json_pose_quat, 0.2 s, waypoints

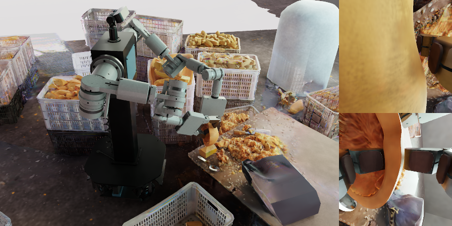R 592 35 522, 75 47 -46, 52 0 85, 4. L 542 103 414, -11 -12 -99, 98 17 -13, 102. Camera 456 -1499 1675, -9 82 -56, 99 10 0
{"right": {"position": [0.592, 0.035, 0.522], "rotation": [0.187, 0.516, 0.682, 0.483], "gripper": 0.004}, "left": {"position": [0.542, 0.103, 0.414], "rotation": [0.006, -0.641, -0.763, 0.081], "gripper": 0.102}}

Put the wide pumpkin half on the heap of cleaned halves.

{"right": {"gripper": 0.000}, "left": {"position": [0.542, 0.103, 0.411], "rotation": [0.008, -0.641, -0.764, 0.077], "gripper": 0.101}}
